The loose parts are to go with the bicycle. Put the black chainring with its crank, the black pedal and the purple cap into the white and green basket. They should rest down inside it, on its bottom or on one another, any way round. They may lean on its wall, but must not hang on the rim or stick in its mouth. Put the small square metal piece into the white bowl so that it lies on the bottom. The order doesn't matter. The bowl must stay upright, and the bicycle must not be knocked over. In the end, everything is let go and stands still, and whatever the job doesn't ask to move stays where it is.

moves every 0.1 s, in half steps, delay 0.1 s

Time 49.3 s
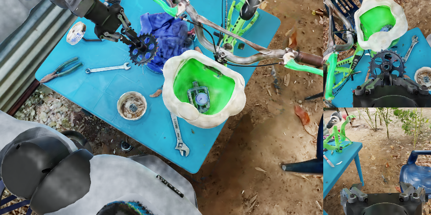C576 R623684217522559578596501472090e534654109 L485668338558580486431540440015e371638300

L517420478514518488490e507500512
L502482495
hold
hold
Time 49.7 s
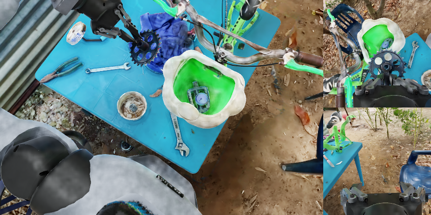C576 R623684217522559578596501472090e534654109 L487658336561578487428548449015e373637303

hold
L508498499e503496507
L527496491497502503490e515486526
L551492482494506507490e532468552
L571488473493510509490e550452570
L583490466493510514490e567436581
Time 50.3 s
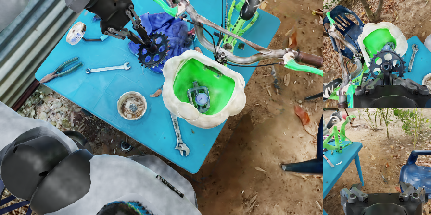C576 R623684217522559578596501472090e534654109 L497656332557580482425543450015e379631311

L589494460495508519490e583420583
L588500456497506525490e598404577
L583506454501504530490e608394564
L575514455506502532490e615390549
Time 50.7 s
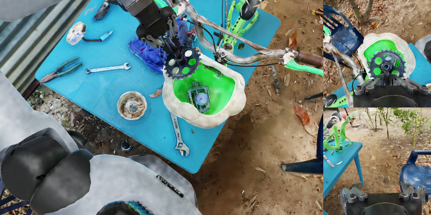C576 R623684217522559578596501472090e534654109 L515656323542588477416528453015e398613325

L564518461510498530490e615390529
L551520471512496530490e610396512
L539520480516494528490e601408498
L529518486516492524490e587424491
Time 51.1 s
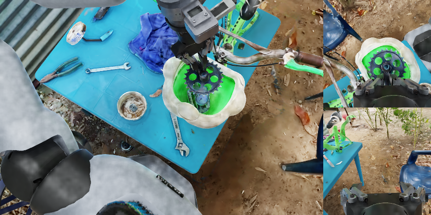C576 R623684217522559578596501472090e534654109 L526659316522596486413513453015e418594330

L519514493513494516490e564444487
L511508500508496510490e537466490
L503504503504498505490e516486496
hold
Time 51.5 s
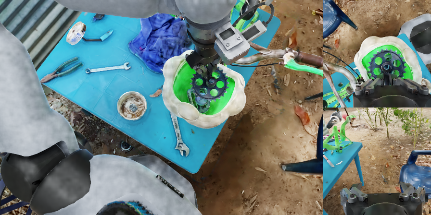C576 R623684217522559578596501472090e534654109 L529661314515599492413509451015e429585328

hold
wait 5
L503520503e504506505
L507570506e512518514
L504628505e519534525
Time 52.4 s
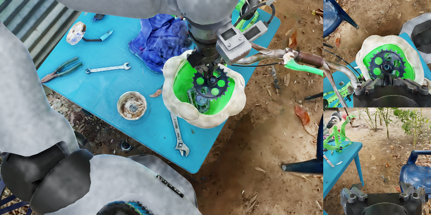C576 R623684217522559578596501472090e534654109 L531666316516598494414511451015e430587330

L493656492e523544530
L484646483e522542528
L483600479e514530518
L488544486e506514509
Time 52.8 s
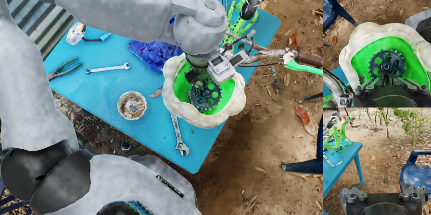C576 R623684217522559578596501472090e534654109 L529693315515599493414510451015e434592334

L495510493
hold
hold
hold
L499500498500500500518
